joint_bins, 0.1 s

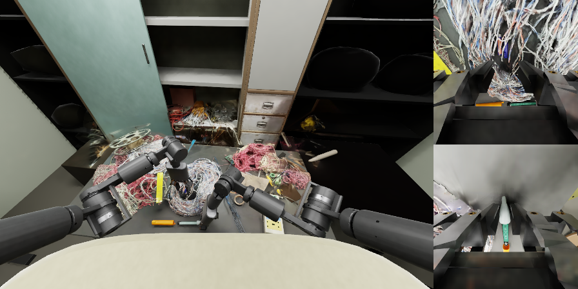R joints -51 107 34 -54 32 76 145, 386 73 21, 1 28 -96, -100 2 0, 18. L joints -130 -99 142 -63 -26 95 -44, 545 184 69, 0 -1 -100, -10 -99 1, 40. Torso joints 185. Base. Camera 115 -1 800, 73 0 -68, 0 -100 0

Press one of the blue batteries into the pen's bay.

128 128 128 128 128 128 128 0 129 128 128 130 129 126 128 80 128 128 128 128
